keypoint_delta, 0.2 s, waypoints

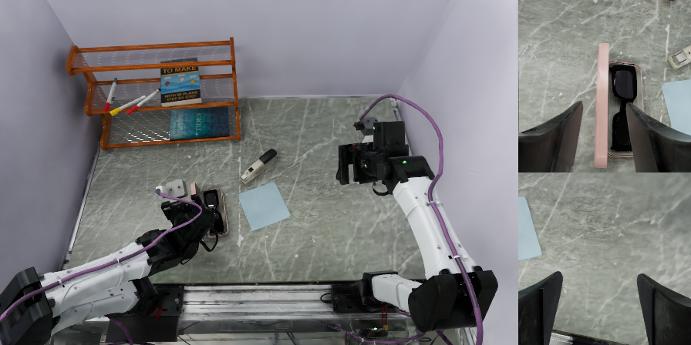R 264 752 439, -16 78 60, 98 6 19, 75. L -183 833 370, -13 42 90, 96 -17 21, 49. Camera 952, 1 86 50, 100 -1 0

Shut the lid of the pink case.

R544497492491501494496492513 L500500500496501499505499501
